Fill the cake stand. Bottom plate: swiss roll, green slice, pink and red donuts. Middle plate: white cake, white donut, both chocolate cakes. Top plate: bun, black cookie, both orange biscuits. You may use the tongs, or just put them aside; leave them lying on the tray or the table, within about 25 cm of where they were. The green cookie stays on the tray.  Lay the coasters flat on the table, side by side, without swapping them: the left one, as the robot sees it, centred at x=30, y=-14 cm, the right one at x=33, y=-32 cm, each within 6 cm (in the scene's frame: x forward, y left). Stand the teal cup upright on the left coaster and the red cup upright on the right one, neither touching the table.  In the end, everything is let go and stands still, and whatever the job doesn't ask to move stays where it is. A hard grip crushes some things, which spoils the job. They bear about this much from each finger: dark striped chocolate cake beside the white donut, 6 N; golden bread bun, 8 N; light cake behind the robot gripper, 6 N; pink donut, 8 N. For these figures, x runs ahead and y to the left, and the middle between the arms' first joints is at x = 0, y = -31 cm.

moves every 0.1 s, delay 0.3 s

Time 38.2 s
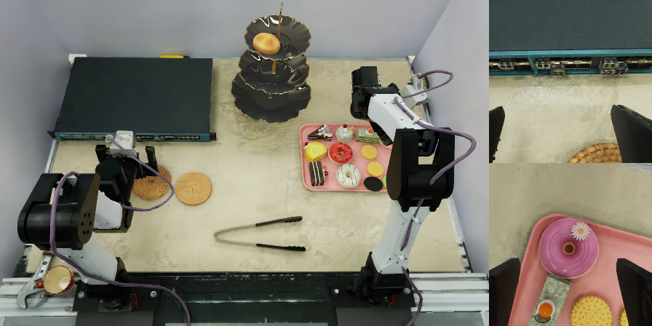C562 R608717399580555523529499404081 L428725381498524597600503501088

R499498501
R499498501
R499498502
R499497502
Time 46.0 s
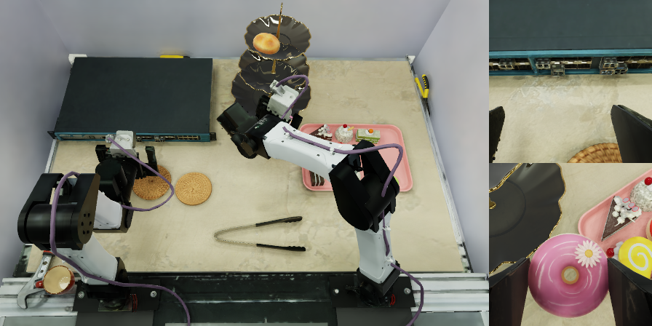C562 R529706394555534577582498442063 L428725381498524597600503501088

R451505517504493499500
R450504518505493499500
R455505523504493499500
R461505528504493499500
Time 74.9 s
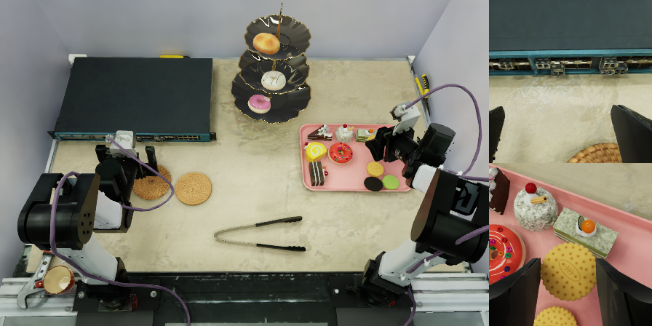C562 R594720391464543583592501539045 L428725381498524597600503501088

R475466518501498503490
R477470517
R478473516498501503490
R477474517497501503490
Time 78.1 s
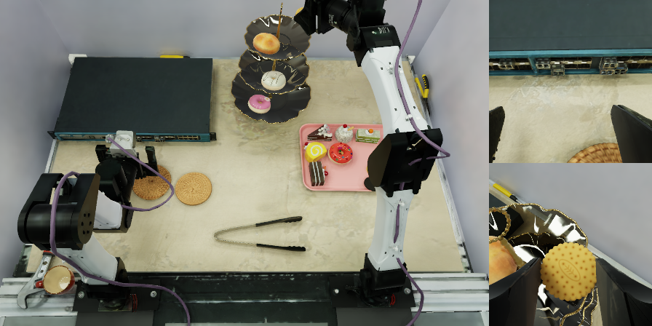C562 R537658443441525577579498561045 L428725381498524597600503501088

R497523510497503501490
R496524510497503501490
R496527511497503501490
R496528511497503501490
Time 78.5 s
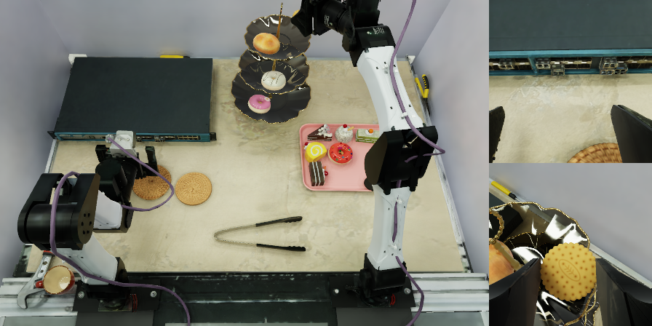C562 R536661444441527577579499561045 L428725381498524597600503501088

R496526511498503500516
R497523511498503500516
R497520510498503500514
R497520510498503500500
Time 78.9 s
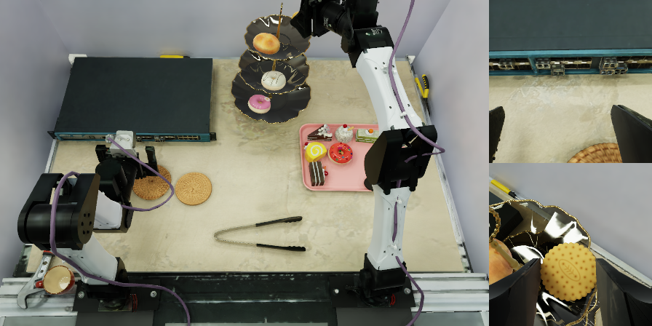C562 R536663444442527576579500561045 L428725381498524597600503501088

R497520510498503500500
R497520510498503500500
R498519509498503501500
R499516506
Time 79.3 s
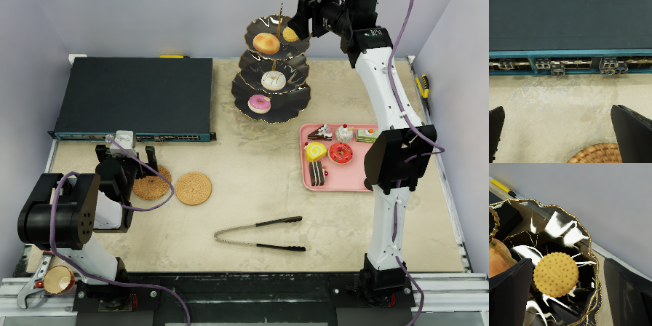C562 R535663445442527577579499561060 L428725381498524597600503501088

R501509503
hold
R500494500
R500495499
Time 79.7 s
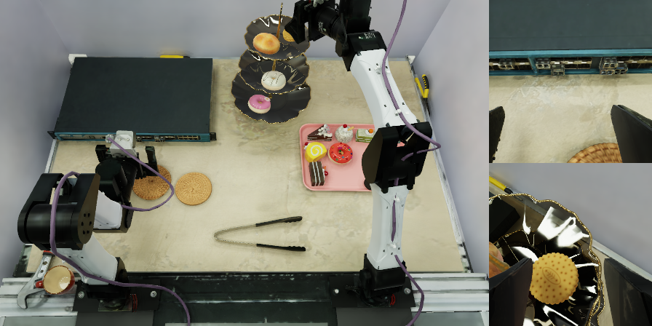C562 R535669447443529577581501559060 L428725381498524597600503501088

R500497499
R500497498
R500497498
R500497498
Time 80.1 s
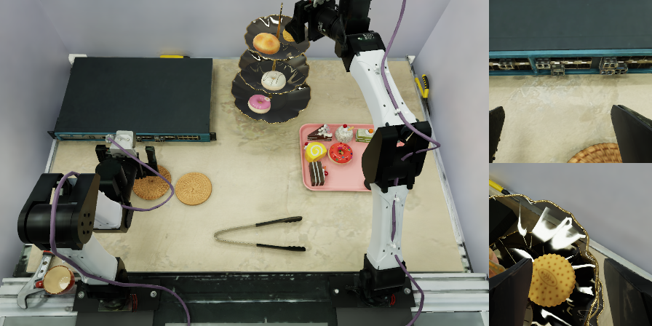C562 R535669447444528578581501558060 L428725381498524597600503501088

R500497499
R500497499
R500497499
R500497499
R500497499
R500497499
R502489497
R503481495
R507475489
R511474484
R519482474
R524482464
R530481457
R532479458
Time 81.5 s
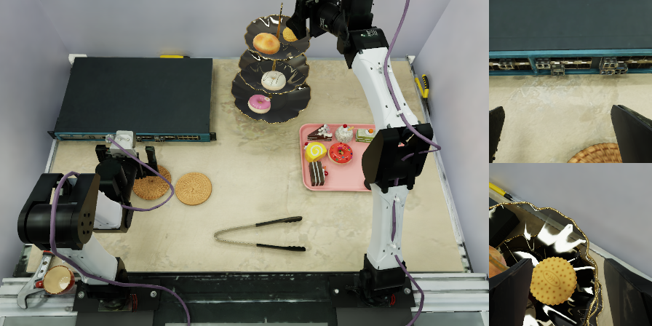C562 R535665446444528578581501558060 L428725381498524597600503501088

R528486461504498500523
R525495464505498499523
R521508467504498499516
R519516470504499499500
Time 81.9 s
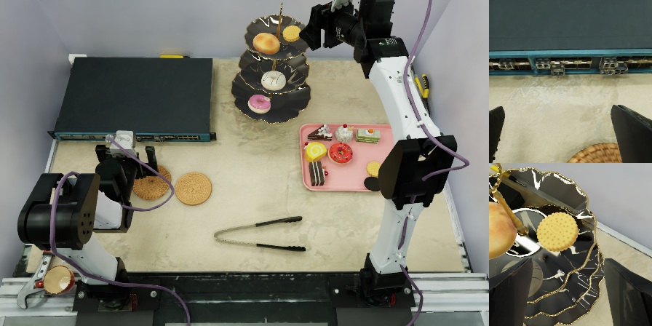C562 R544663434445531577582504557063 L428725381498524597600503501088

R518519472504499499500
R517518474505499498500
R517517475506499498500
R517517476506499498500
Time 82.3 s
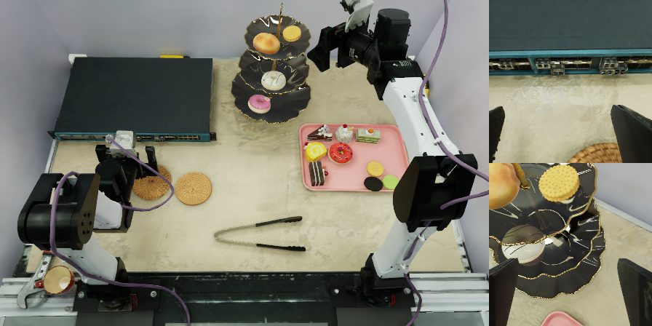C562 R550669422445533577582505556082 L428725381498524597600503501088

R517518476506500499500
R517519476505500499500
R517520476505500498500
R517520476505499498500
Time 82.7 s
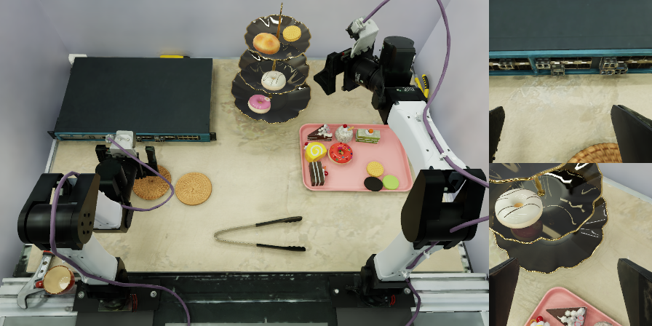C562 R556679414447535577583505555082 L428725381498524597600503501088

R517520476505499498500
R516522475505499498500
R516523475504499498500
R515524475504499498500
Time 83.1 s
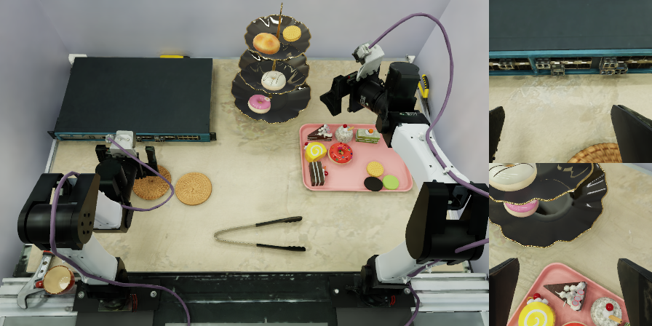C562 R561688405449536578584505553082 L428725381498524597600503501088

R515524476504499498500
R515525475504499498500
R515525475504499498500
R515523476504498498500
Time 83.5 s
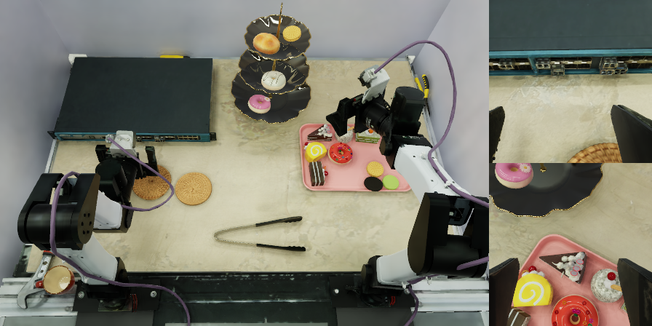C562 R566698397450537579585504552082 L428725381498524597600503501088

R510514484505498498500
R507512487505497499500
R505511489505497499500
R505513488504497499500
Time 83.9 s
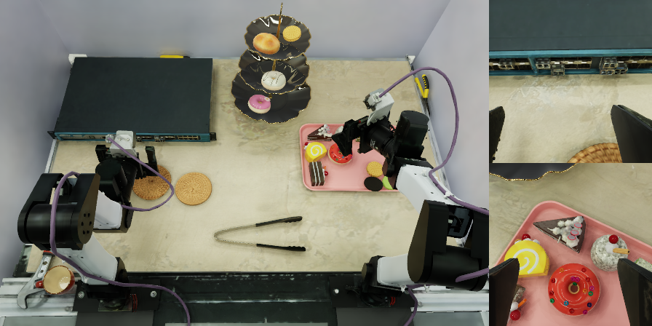C562 R571708389452538579586504550082 L428725381498524597600503501088

R506512490503498499500
R503506493503498499500
R501506495503498499500
R500508496502498499500
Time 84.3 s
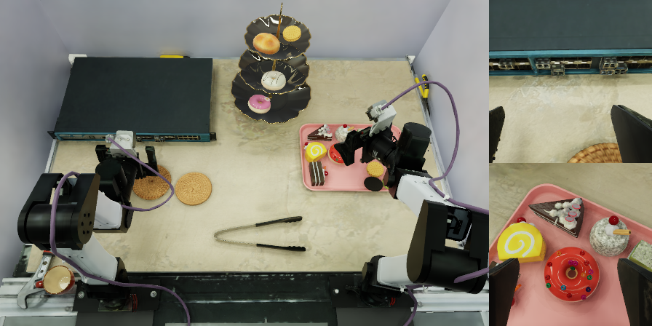C562 R573712385452537580586504550082 L428725381498524597600503501088

R500510496
R500512496
R501515496
R501517495
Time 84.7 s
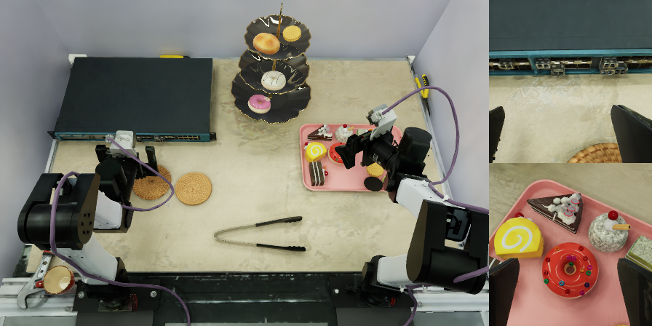C562 R574713385453536580586502550082 L428725381498524597600503501088

R501515496
R500511496
R500508497
R500508496
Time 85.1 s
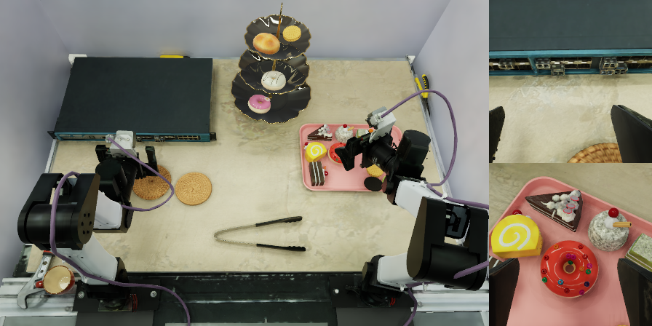C562 R574715384453535581586501550082 L428725381498524597600503501088

R500509496
R500509495
R500508496
R499505497
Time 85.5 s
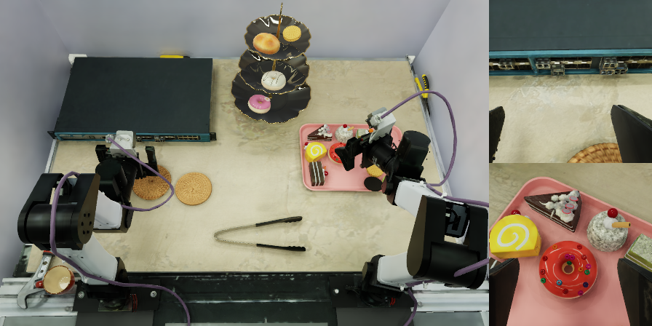C562 R574715385453535581586501550082 L428725381498524597600503501088

R499502499
hold
hold
hold
